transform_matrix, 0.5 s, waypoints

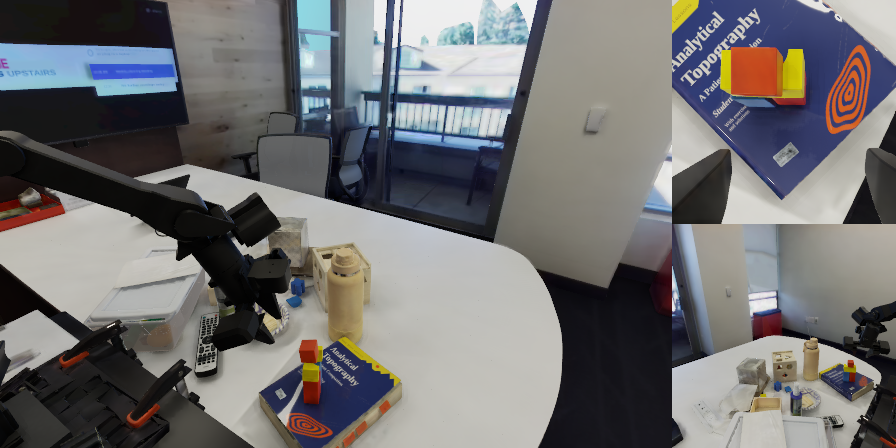R 325 -232 242, 24 -35 -91, -90 -43 -7, 51. Camera 6 -543 644, 78 45 -43, 49 -87 -1
matrix: 0.369 -0.898 0.238 0.325 -0.830 -0.434 -0.351 -0.232 0.419 -0.068 -0.906 0.242; gripper: 0.051

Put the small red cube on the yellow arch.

done
